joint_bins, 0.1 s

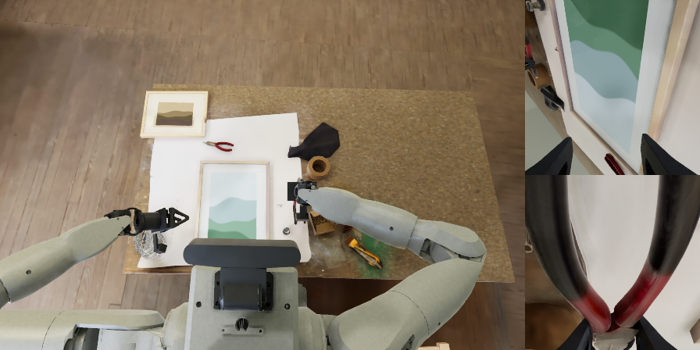R joints -53 -55 87 114 61 19 64, 483 -155 60, 34 1 -94, -4 100 0, 29. L joints 6 89 -49 -123 -58 -25 -3, 341 249 128, 22 -73 -65, -2 66 -75, 46. Camera 75 -28 1284, 35 1 -94, 4 -100 0

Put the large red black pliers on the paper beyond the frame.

128 129 128 127 128 129 128 0 128 128 128 128 128 128 128 132
